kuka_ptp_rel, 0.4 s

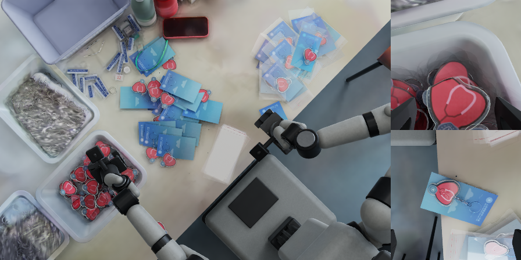R joints -55 72 -75 -140 -7 58 -58, 307 -183 178, 0 -1 -100, 100 0 0, 89. L joints -31 20 -15 -61 23 35 -15, 657 256 96, 68 -19 -70, -26 -97 1, 61. Camera 424 63 1536, 5 -6 -100, -71 -70 0

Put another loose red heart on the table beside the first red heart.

R: GRIP(89.9)
L: PTP_REL {A1 -1.08, A2 -2.89, A3 1.52, A4 5.76, A5 -3.53, A6 -2.99, A7 -1.87}
L: GRIP(62.7)
